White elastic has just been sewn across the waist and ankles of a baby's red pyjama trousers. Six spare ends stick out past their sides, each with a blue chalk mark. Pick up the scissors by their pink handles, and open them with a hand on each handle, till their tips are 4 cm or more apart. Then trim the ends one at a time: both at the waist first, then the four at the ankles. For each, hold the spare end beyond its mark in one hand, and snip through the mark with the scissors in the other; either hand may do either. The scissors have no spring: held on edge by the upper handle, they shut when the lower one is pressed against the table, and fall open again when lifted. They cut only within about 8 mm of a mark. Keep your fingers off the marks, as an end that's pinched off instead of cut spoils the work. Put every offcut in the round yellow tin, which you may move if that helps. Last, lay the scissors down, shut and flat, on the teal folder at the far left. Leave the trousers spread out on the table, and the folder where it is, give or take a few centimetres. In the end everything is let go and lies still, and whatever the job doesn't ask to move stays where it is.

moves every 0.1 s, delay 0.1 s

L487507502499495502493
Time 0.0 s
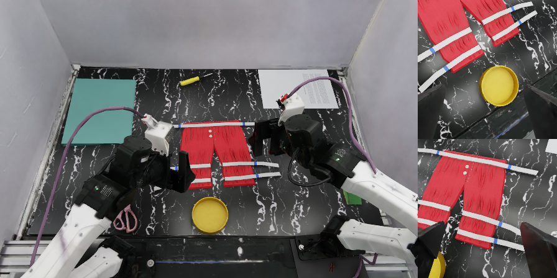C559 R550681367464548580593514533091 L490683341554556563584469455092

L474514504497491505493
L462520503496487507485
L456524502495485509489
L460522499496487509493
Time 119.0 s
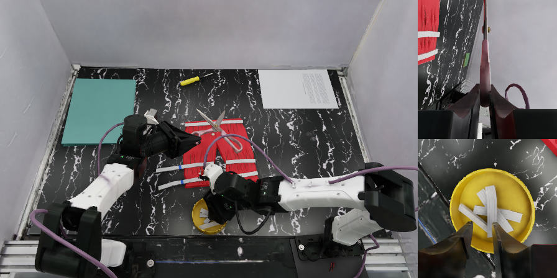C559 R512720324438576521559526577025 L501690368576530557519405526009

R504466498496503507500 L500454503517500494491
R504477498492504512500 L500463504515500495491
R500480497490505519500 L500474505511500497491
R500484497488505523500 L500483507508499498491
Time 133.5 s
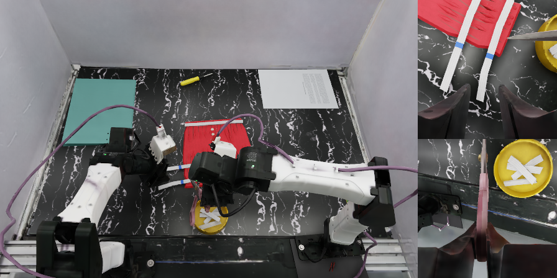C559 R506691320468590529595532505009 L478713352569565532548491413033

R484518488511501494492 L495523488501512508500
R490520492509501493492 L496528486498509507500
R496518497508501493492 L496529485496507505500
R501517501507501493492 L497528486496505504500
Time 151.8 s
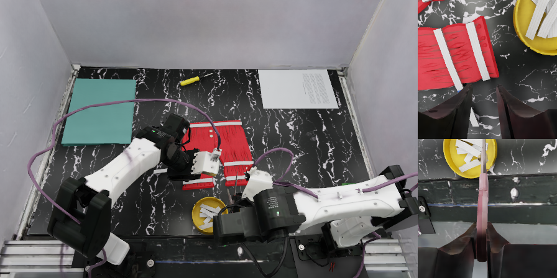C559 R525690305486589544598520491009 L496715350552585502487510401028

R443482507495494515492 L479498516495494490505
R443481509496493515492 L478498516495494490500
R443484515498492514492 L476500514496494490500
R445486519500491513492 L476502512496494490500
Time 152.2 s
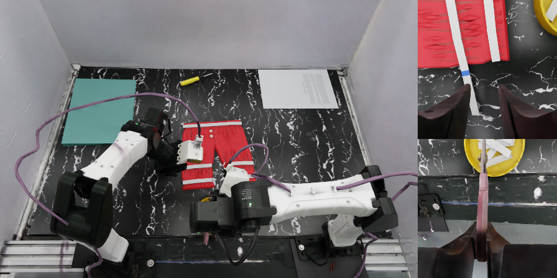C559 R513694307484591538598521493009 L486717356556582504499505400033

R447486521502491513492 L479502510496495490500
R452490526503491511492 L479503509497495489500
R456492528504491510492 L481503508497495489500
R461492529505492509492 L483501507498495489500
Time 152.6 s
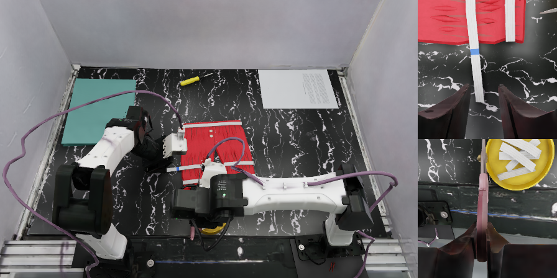C559 R503700312483592536598519499009 L477720361561579507510501401033

R468485521504494510492 L492499503499498491500
R471483518504494510492 L498502501500499492500
R474481517504495511492 L502505500500501493500
R475484519504496510492 L501509500500500493500
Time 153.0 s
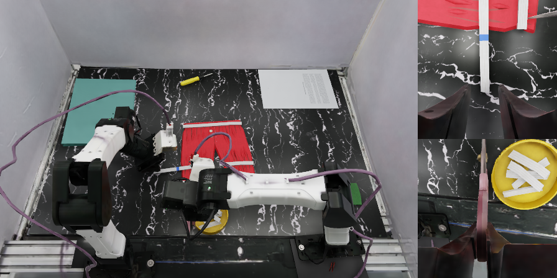C559 R499705318484592536599515504009 L472721363564576509516499401033

R477486519504497509492 L500510500500500494500
R478488517504497508492 L500508500500500494500
R481486515504498508492 L502504500501501495500
R483484514504499509492 L503504500501501495500
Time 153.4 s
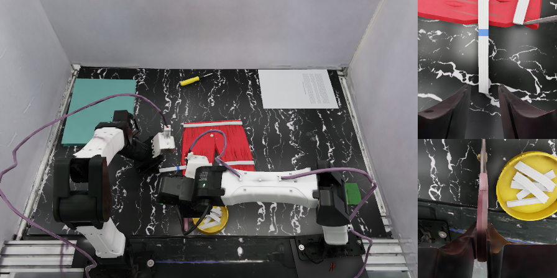C559 R496708321484592537599514507009 L471725363565576510517498402033

R484485513503499509492 L504505499501501495500
R484487512503499509492 L504506498500502495500
R485490512503499509492 L504506498500501495500
R486489509502500508492 L504503499500501495500
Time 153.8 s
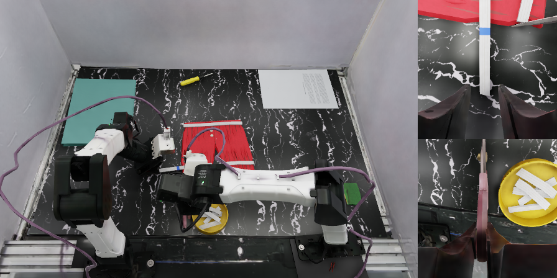C559 R495708323483591538598515508009 L471728363565575510517498402033

R488488508502500508492 L504500498501501496500
R489487506501500507492 L504498499500501496500
R489487506501500507492 L504498498500501496500
R490487506501500507492 L504497497500501496500
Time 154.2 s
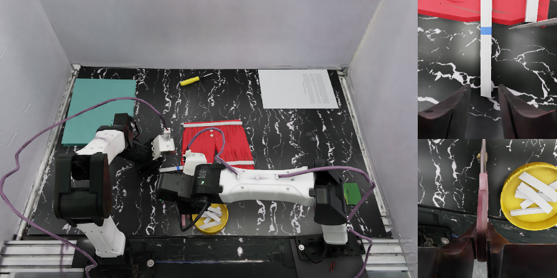C559 R495709323482591538598516508009 L471729363565575511517499402033

R490486506501500507492 L504497497500501496500
R490487505502500507492 L503498497499501496500
R491487503502499506492 L502498498500501497500
R492488502502499505492 L501498498
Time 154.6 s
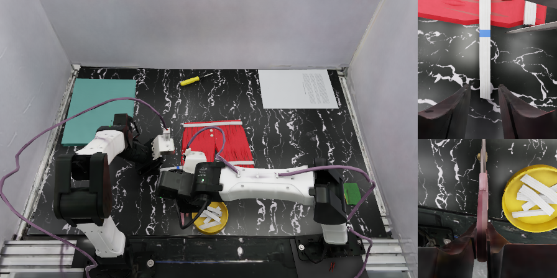C559 R493708325480590538598518508009 L471728363567573511517499401033

R495489501502500504492 L501499498
R496489501501500504492 L501500497
R497490501501500503492 L500500498
R498490501
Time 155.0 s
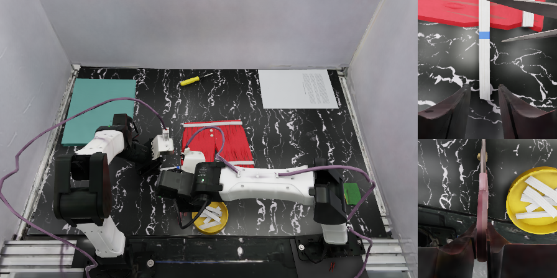C559 R493708325479590538598519509009 L472728363568572511516499401033

R499491501
R499491500
R499491500
R499493501
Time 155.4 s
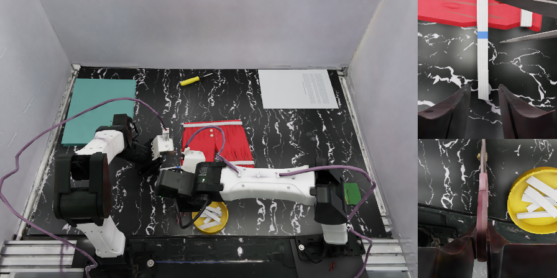C559 R492707325478590538597521509009 L472728363568572510516498401033

R500497500
R501501500
R502503500
R502503500
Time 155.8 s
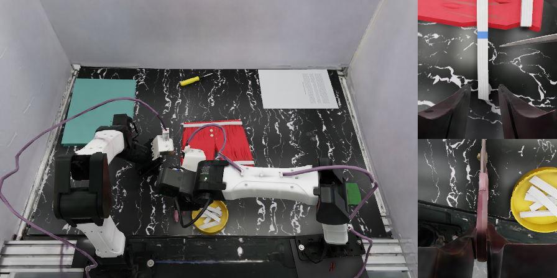C559 R492705325476589539597523509009 L472728363568572510516498401033

R502503500
R502503500
R501503500
R501503500
R501503500 L500504500
R502503501 L500509501
R501502501 L500513501
R501502500 L500517502
R501503500 L500516503500499501496
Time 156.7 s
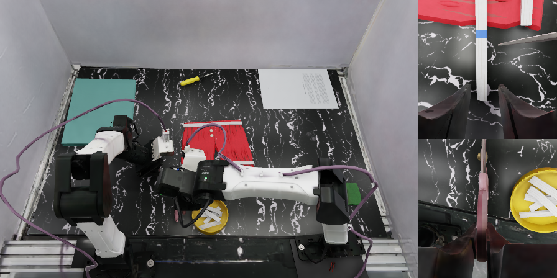C559 R492705325476589539597522509009 L472730362568573509516497401033

R500502500 L499514503
R500502500 L499511504501499501492
R500502500 L498510504501500501495
R500502500 L498510503501500501493
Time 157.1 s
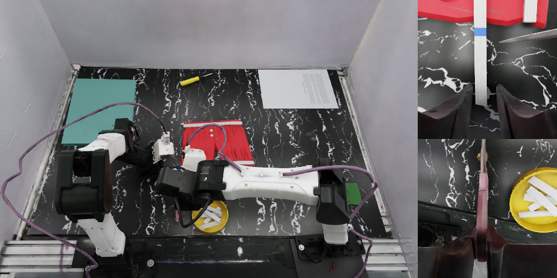C559 R492705325476589539597522509009 L472733362568572509516498401026

R500502500 L497510502
L497511501
L497511500
L497511500500500502478
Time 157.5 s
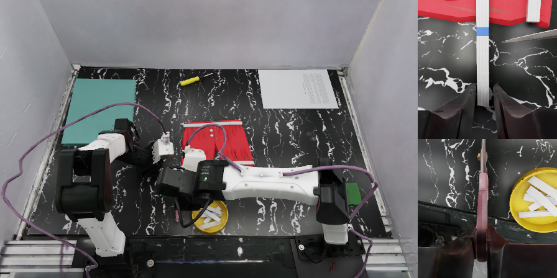C559 R492705325476589539597522509009 L472733363569572510517498401021

L497511500500500502478
L497511498499500502487
L497511498499500502488
L497511498499500502488
L497511498499500502488
L498503498
L498495498
L499485497
L499475498
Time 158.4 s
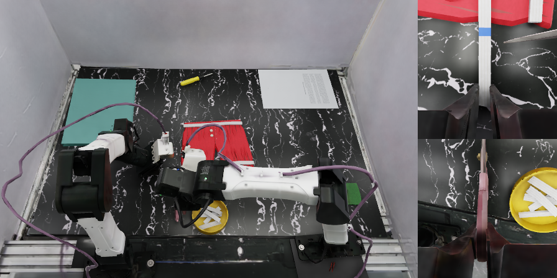C559 R492705325476589539597522509009 L472733363569571511517499401012

L499471500
L500470504
L501478504
L501485504
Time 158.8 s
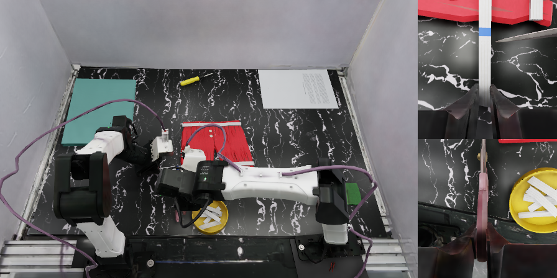C559 R492706325477589539597522509009 L471728362569572509517497401012

L500489505
L500489506
L500489508503500502490
L500489508503500502490
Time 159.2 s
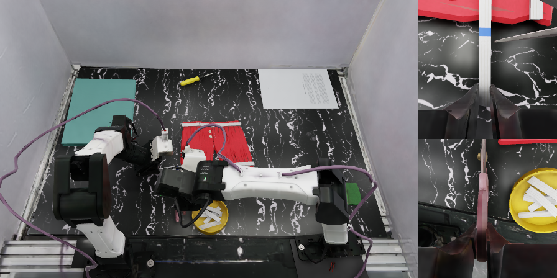C559 R492706325477589539597522509009 L471728361568572509517496402012

L499490508503500501490
L500493505
L501497502
hold
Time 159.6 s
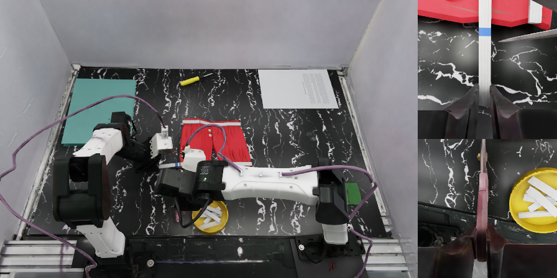C559 R492706325477589539597522509009 L471725363568573510517498401012

hold
hold
hold
hold
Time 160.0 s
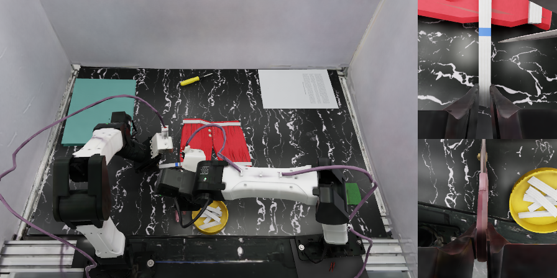C559 R492706325477589539597522509009 L471725363568573510517498401012

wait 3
R496503507504501502492
R492506515508502504492
R492506514508502504492
R493512516510502503492
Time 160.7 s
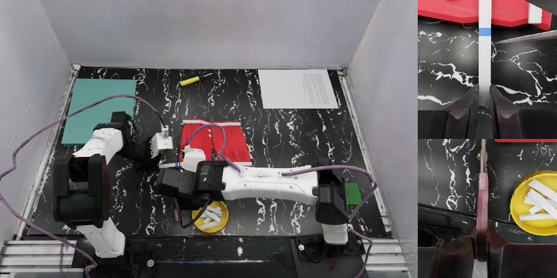C559 R491706326476588541597523509009 L471725363568573510517498401012

R495514516510502502492
R496516516511502502492
R497516512510502501492
R497514508509502501492
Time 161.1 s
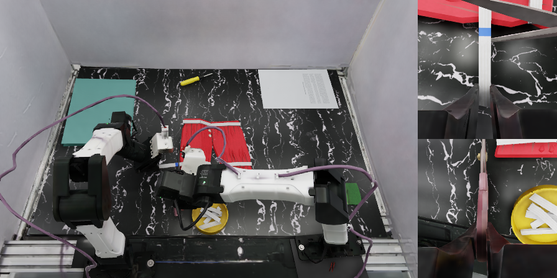C559 R491709330476584548597523508009 L471725363568573510517498401012

R497512506509502501492
R498511504509501501492
R499512502508501501492
R499512501507501501492
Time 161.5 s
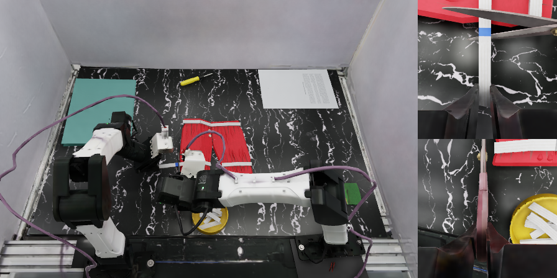C559 R490712331476581554597522509009 L471725363568573510517498401012

R499509501505501501492
R499506502504502501492
R499504502503502501492
R499504503503502501492
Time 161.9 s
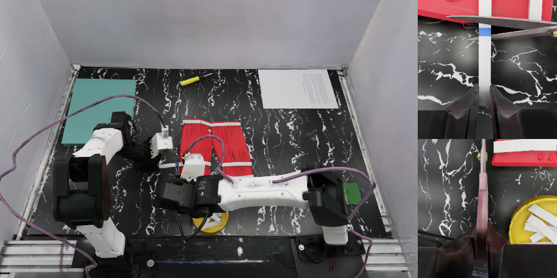C559 R490714330476579557597522510009 L471725363568573510517498401012

R499504502
R499504502
R500504501
R500503501
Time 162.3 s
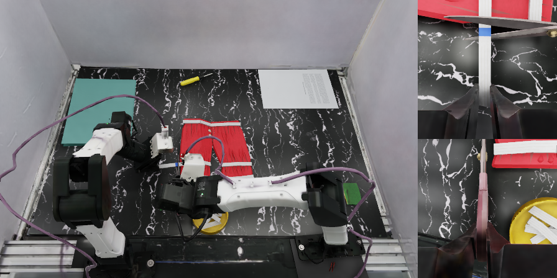C559 R490714331476578558597522510009 L471725363568573510517498401012

hold
hold
hold
hold
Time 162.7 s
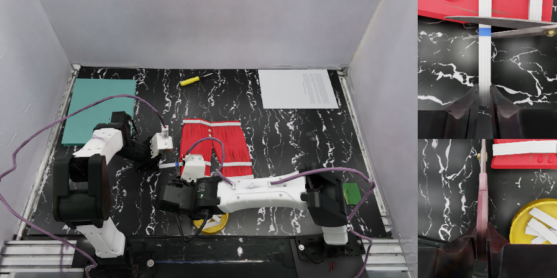C559 R490715331476577559597522509009 L471725363568573510517498401012

hold
R498502502504502501492
R496504504509504503492
R495509503513504503492
R495513501515505503492
R497515498514505503492
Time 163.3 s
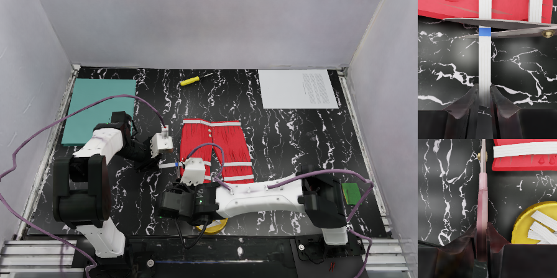C559 R490717331477572565597523509009 L471725363568573510517498401012

R498514498513505503492
R500510499509504503492
R502511499506502501492
R504513498505501499492 L499501498
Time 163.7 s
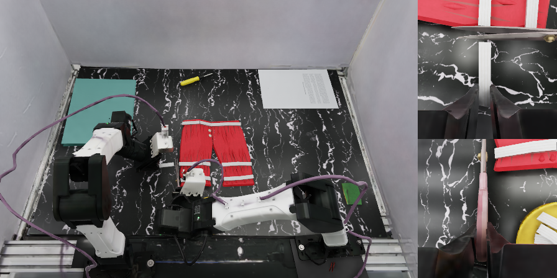C559 R488720329477563574596526509009 L471725363568573511517499401012

R506512499504501498492 L499501497
R504507499504501499492 L499501497
R503504499504501500492 L499501497
R504506499503501499492 L499501497
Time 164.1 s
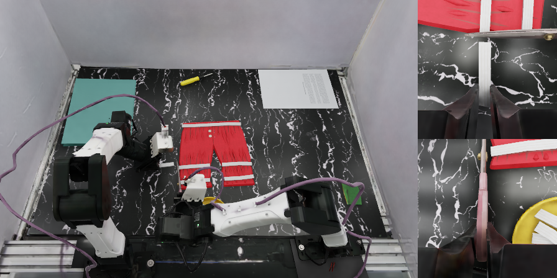C559 R490724328477560576597524509009 L471725363568573511517499401012

R505509499503501498492 L500501497
R505509499502500497492 L500501497
R505509500501500497492 L500501497
R506509500500500496492 L499501497
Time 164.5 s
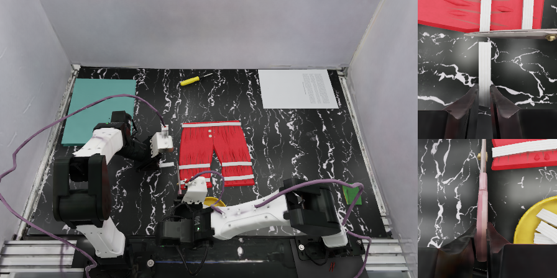C559 R489724328477557579596526509009 L471725363568573511517499401012

R506509500499500496492 L499501498
R506509500499500496492 L500501498
R506509499499499495492
R506509499499499495492
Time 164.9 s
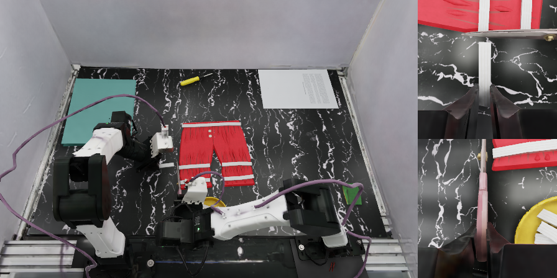C559 R489724328477557579596527509009 L471725363568573510517498401012

R506509499499499495492
R506508499498499496492
R506508499498499496492
R506508498498499496492
R505508498498499496492
R501496499499499500492 L497497499
R496485500500500503492 L495493499
R497473498498499503492 L496493499
R498462497495499503492 L498493501
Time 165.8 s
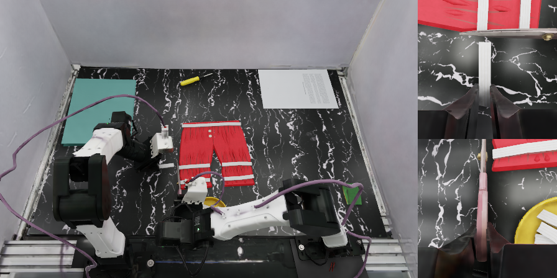C559 R489724328477556579596526509009 L471725362568573509517496402012

R500443497492498504492 L496482500502501501490
R501425497490498507492 L495470499503502502490
R498427500492499510492 L495471500503502502490
R499420505493500513492 L497472497503502503490
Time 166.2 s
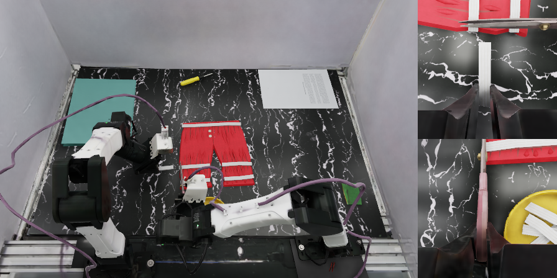C559 R492720326480564574598520509009 L471722360568573507516495401012

R504422507494500513492 L499480490500501504490
R510424508493500512492 L501483483498501506490
R506433507495500512492 L501486488499501505490
R510432511495501513492 L503490482497502507490
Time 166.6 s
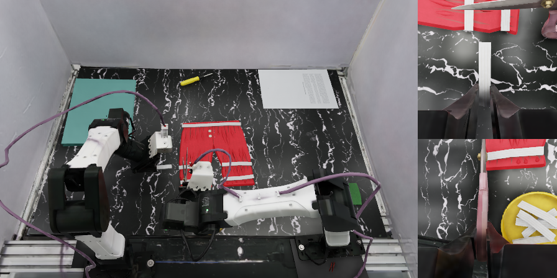C559 R495708327480569569597522506009 L471717357565575507515496401012

R514434514494502514492 L504495476494501508490
R521432517493503514492 L505497468492502510490
R515437515495503514492 L503498474493500508490
R515442519496504515492 L502501469492501509490
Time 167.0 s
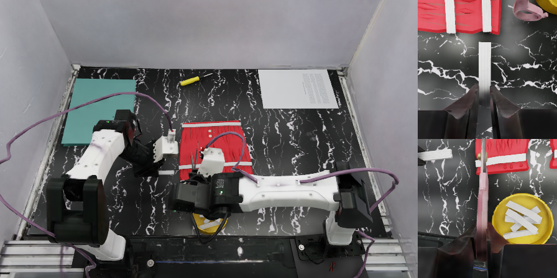C559 R502700331481574565597524501009 L473715351560580502511494401012

R515449524497505515492 L502504466490502510490
R520453532496507515492 L504507459488505511490
R516457527498506514492 L503504468491504509490
R514461528499507516492 L505503470491505508490
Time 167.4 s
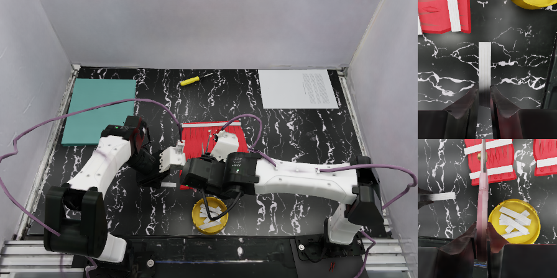C559 R508693339483577561596528492009 L476716341553584492507487401012

R511466530499507517492 L508503470491506508490
R511469537499509519492 L512503465490509509490
R505467533501508519492 L509502471492507507490
R495465533502506524492 L516500476493507505490
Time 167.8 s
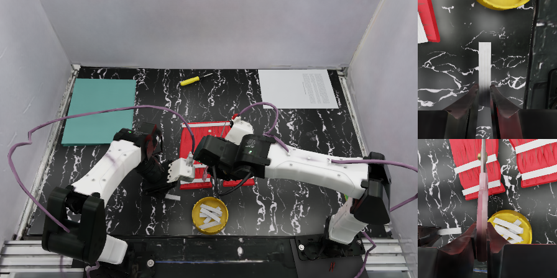C559 R516693348487580558593530479009 L480717332546586481498479402012

R486466532502504528492 L524498480494509504490
R482467534502503529492 L530497481494510503490
R481465538502503531492 L537498485495511501490
R477462535504501532492 L540497493496510500490
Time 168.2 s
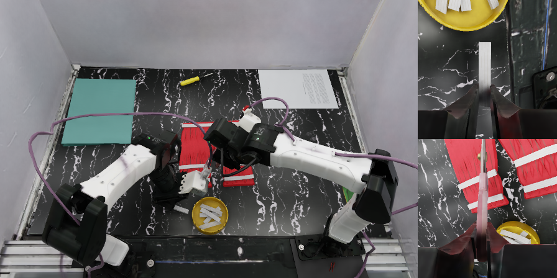C559 R518696358483582555586539468009 L489718323539587468484473405012

R475461533504500533492 L545497496497510498490
R476458525506499528492 L537496501499506496490
R477453525507498530492 L539501501500506494490
R477451526508497532492 L541505501500506493490
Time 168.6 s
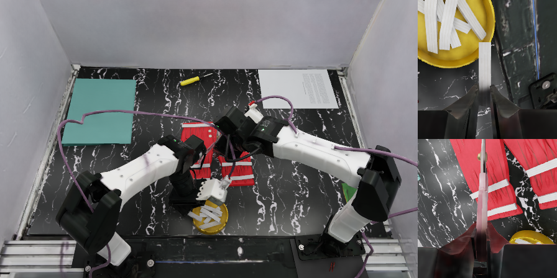C559 R516698364474582551580548463009 L497719320534586462475470408012

R480454526507497531492 L544507502501507493490
R483450524507495533492 L537516503501505494490
R482444521508492536492 L524523506501501494490
R484439513509487539492 L516522507501499494490
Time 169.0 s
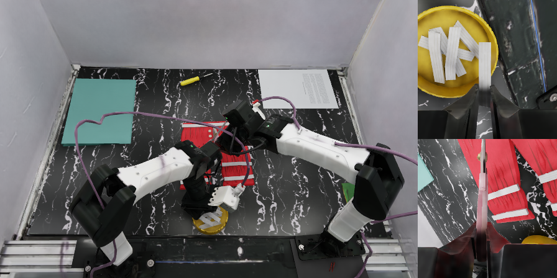C559 R516701370463580547571557459009 L506723319532586460467470410012

R487433508511485541492 L510522505500498496490
R490426503514482542492 L508514504499499496490
R487425502516484535492 L508507504499499496490
R484428503517487528492 L507503503499499497490
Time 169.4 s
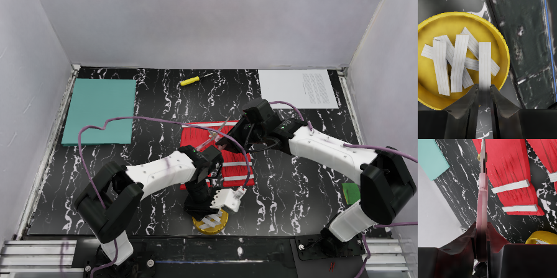C559 R520700371440570539557571459009 L507728320534586461466472410012

R488427501518486529492 L506502501498499497490
R497429499519486530492 L505502501498499498514
R506430499520486530492 L504502500498499498513
R507429500522487529492 L502501501499499499512
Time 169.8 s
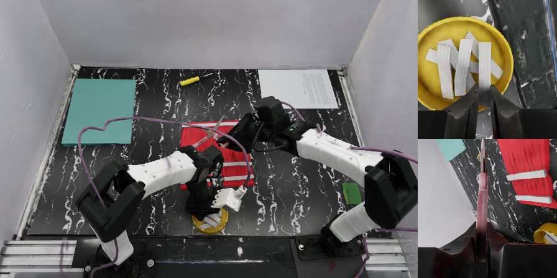C559 R520697370430562535550578462009 L508729320535585460466472410018

R498430499522488525492
R497433498523489522492
R498436498522490520492
R501439499522492518492
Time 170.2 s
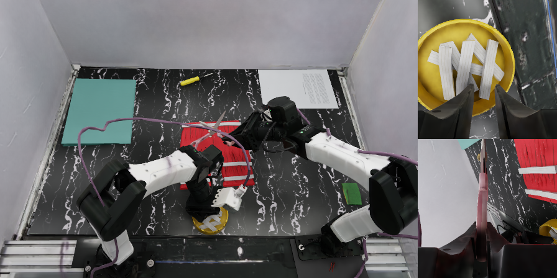C559 R523693370421551533541585467009 L509729320536584460466472410024

R503440501522493518492
R503441500522493517492
R503442499522493517492
R503444499521493516492
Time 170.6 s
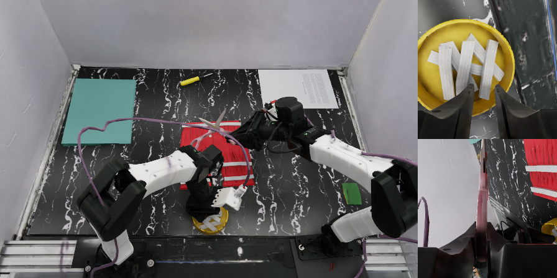C559 R525691370417545533536588470009 L509729320536584460466472410024

R500445498521494514492
R498446498520494513492
R497448498519495512492
R497449498519495511492
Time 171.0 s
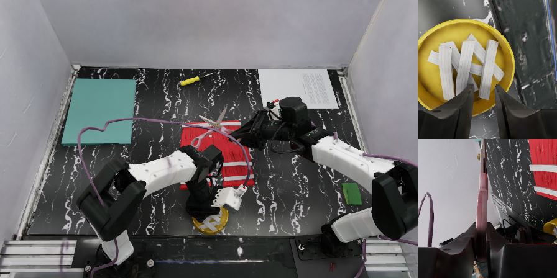C559 R526690370415542533533590472009 L509729320536584460466472410024

R497450499519496511492
R497451499518496511492
R498453500518496510492
R498463502515497508492
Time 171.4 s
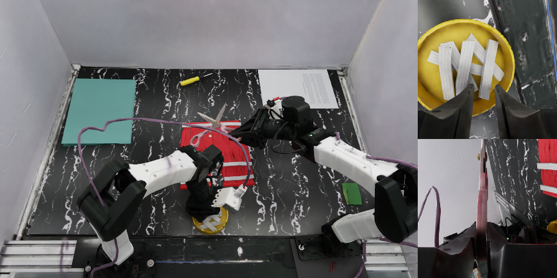C559 R526683369412535533529593479009 L509729320536584460466472410024

R498475504511498505492
R497485505507500503492
R497491505504500502492
R498495504
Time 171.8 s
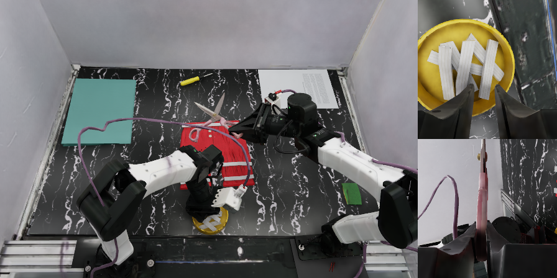C559 R526678369410529534526596487009 L509729320536584460466472410024

R499498503
R499501502
R500504502
R500505501
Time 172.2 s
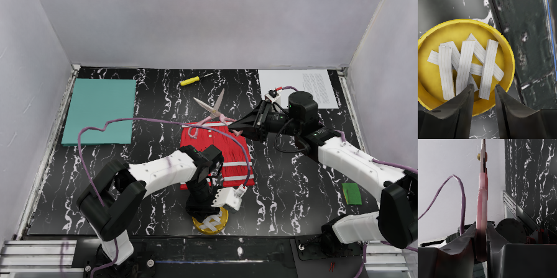C559 R525676370410526534524597490009 L509729320536584460466472410024

R500505501
R500505501
R500504501
R500503500
hold
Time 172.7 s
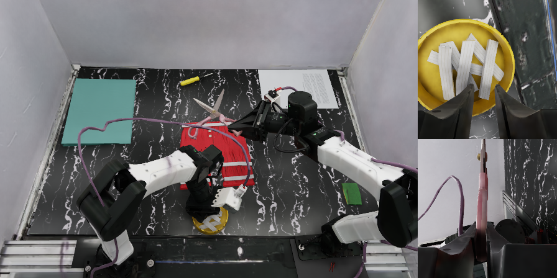C559 R525677370410527534525596489009 L509729320536584460466472410024

R509499500501501502492 L500486500
R517498500502500504492 L500472500
R519498497502499504492 L501458501500499499500
R517500491502497504492 L502447502
R509499485502496504492 L500454499500498499500
